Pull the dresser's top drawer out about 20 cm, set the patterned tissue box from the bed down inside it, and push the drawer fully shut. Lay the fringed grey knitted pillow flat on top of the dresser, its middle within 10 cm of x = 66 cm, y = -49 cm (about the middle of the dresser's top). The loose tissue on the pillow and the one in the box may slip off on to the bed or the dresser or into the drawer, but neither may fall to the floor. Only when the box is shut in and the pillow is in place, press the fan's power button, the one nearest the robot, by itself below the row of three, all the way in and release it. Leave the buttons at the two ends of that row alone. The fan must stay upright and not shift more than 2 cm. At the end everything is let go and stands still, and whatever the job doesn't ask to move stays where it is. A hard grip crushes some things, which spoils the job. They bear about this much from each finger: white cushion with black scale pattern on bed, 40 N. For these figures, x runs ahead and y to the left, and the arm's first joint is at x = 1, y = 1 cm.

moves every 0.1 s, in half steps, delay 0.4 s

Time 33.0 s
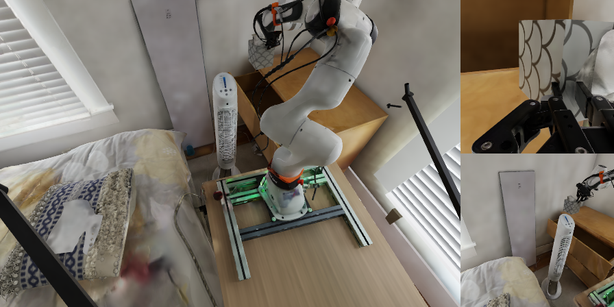C555 R548658547486592537463461584023e574572409

R455500511503494506490
R471502508503496504490
R487502505
R499502504
R504500501
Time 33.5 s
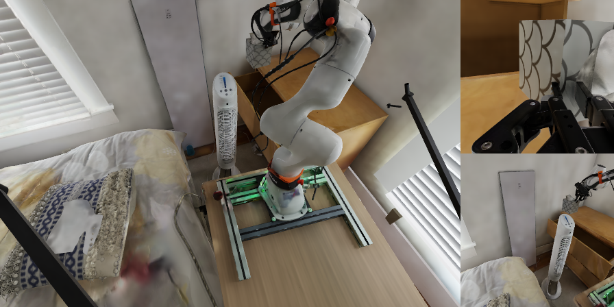C555 R544657548485591538462459583023e574572410

hold
hold
hold
hold
hold
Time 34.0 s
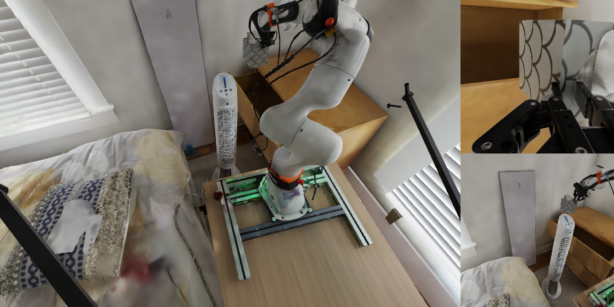C555 R541658549483591538462458582023e573573411

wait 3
R500528498
R500554498
R500580498
R500598498
R498604500
R496602501
R494598503
R496594503
R496592503
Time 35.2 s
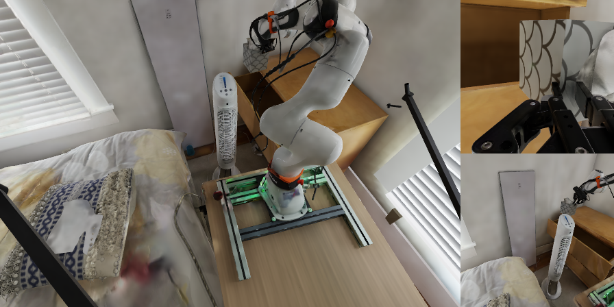C555 R541667549482591538461458582023e575577413

R496592503
R497592505
R499594506
R500594510
R500594512
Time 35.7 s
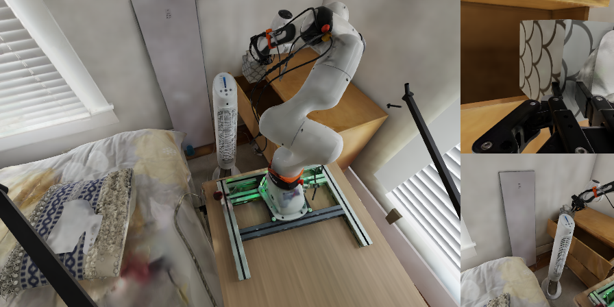C555 R541685548482591538460458582023e576584418

R499592515
R499594515
R499594516
R501594516
R501594516
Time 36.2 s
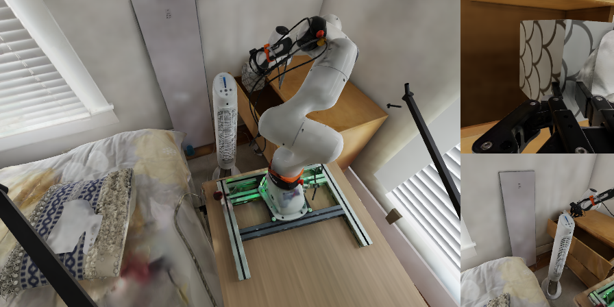C555 R541703547481591537460458582023e575593422

R501596516
R501596516
R500596518
R500590518
R500584518
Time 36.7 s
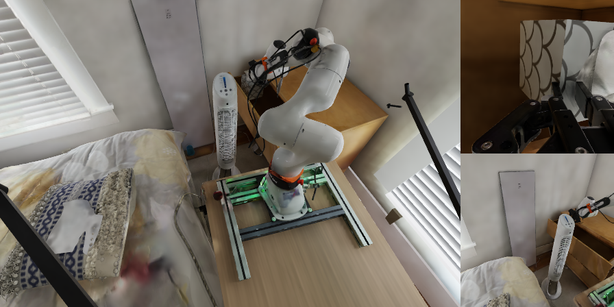C555 R541720546481591537461459582023e574604426

R501568518
R501556518
R503548518
R503542516
R503532514
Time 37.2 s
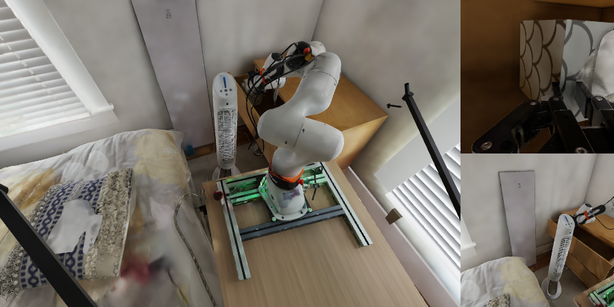C555 R541736546481591537462459583023e572616429

R502522512
R502522510501498496520
R502522508501498496520
R501522506501498496520
R500520502500500498513
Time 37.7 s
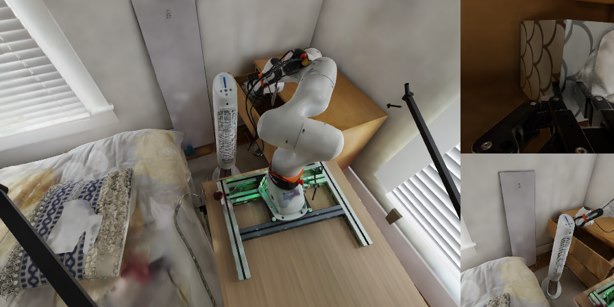C555 R541742548481591538463458583023e571622430

R501468496500500498505
R502420489
R489384478
R474358462
R452376442488502511500
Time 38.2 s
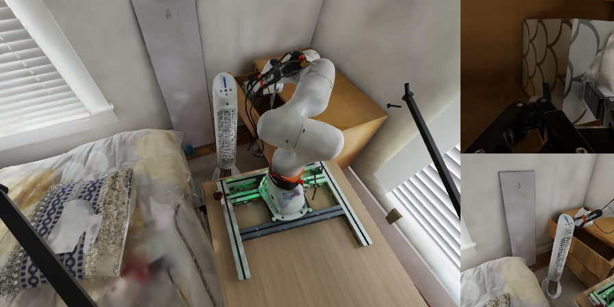C555 R541743549482591539462457582043e570623430

R439404426480504522500
R431442416475504529500
R426466415474504532500
R419478418474504532500
R414480423475502529500
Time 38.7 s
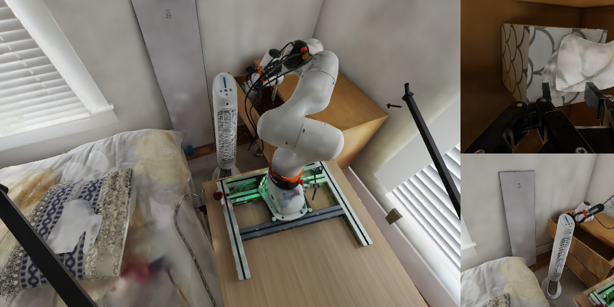C555 R536727551481589541462455581043e570613429

R408480428477500529500
R407482433477500529500
R412486436476500533500
R417488439475500538500
R433504448479500531500
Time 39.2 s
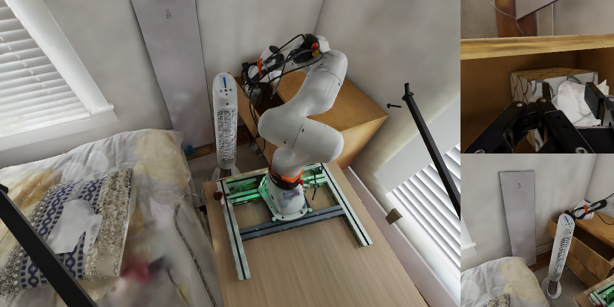C555 R522723542467589532472459587043e575610427

R441522450486498521500
R446536452488496513500
R450548453489496508500
R457556456489496508500
R463562458491496506500
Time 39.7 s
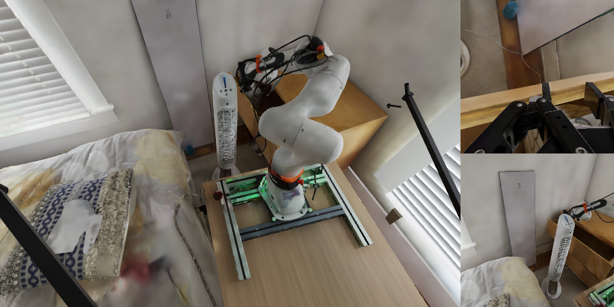C555 R510723537453585525481463591043e577612427

R500500500500500500500
hold
R500490500
R497490494
R494490491
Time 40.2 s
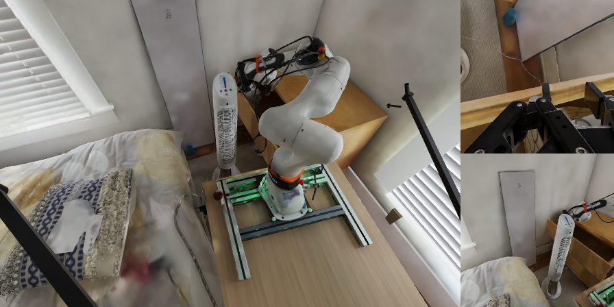C555 R508723536451584524482463591043e578614427

R492490491
R492490489
R473470489493494505500
R453452489486492513500
R431454481487492515500
R420464477488494513500
R419490469492496510500
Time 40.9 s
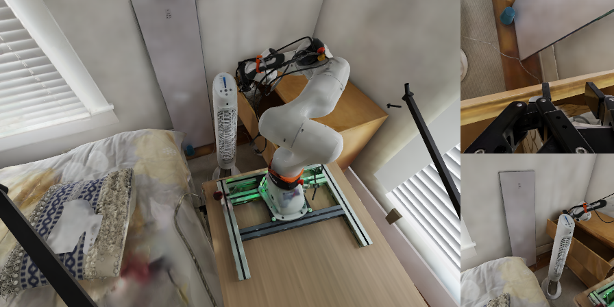C555 R509723537451584525483463591043e577614427

R419512463491498508500
R443538470493500505500
R472556481495504505500
R497570494496506503500
R509574504496506503500
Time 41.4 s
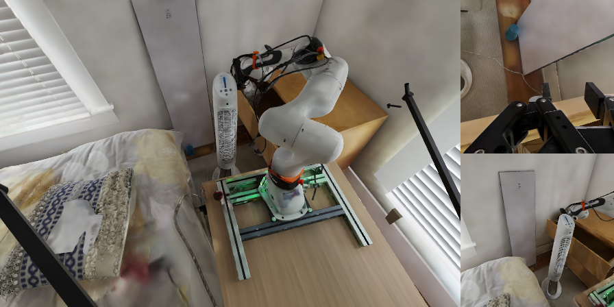C555 R497719535446582519480465592043e575615428

R516548511
R520522517
R522500520
R526488519
R528486517500498500500
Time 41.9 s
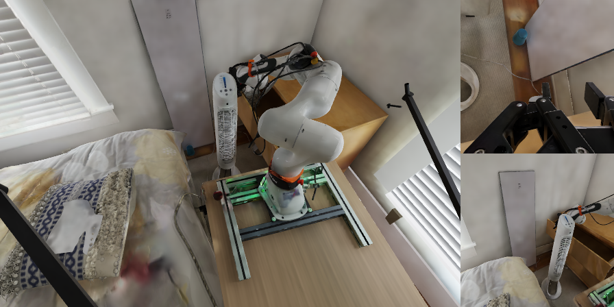C555 R493731531445582517481468593043e572621429

R531486512499498496500
R532488508501498494500
R536488509502498489500
R550490515505498483500
R563490518508498476500
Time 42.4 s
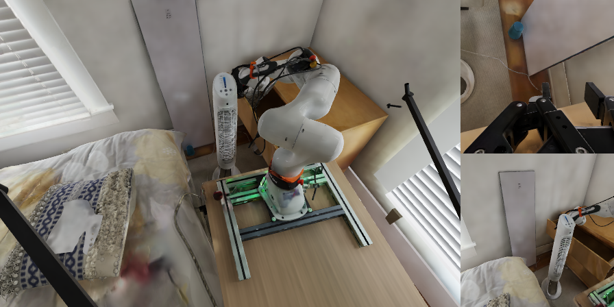C555 R498734535446582519482467592043e572625429

R576490526510498469500
R585488528512500465500
R594486533513502461500e471440506
R599484536514504458500
R603480537514504457500
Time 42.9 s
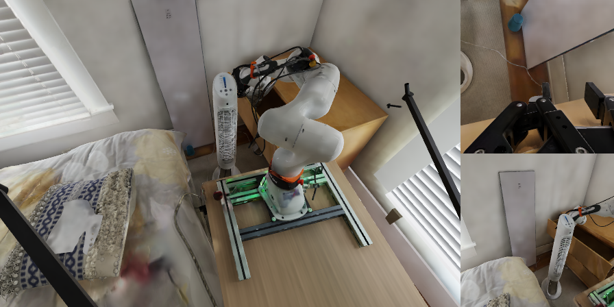C555 R502735537450584520479465591043e571624430

R605478538516506456500
R605476538516506456500
R605478536518506456500
R603478535518506456500
R600478533518506456500
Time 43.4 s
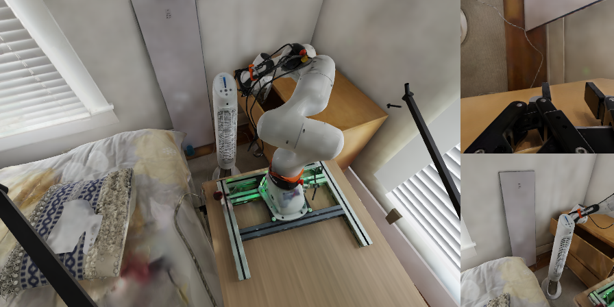C555 R515736542468591527469463588043e566618431

R598476534516506458500
R598476534516506458500
R596474532517506460500
R596474532517506462500
R589474529516506466500
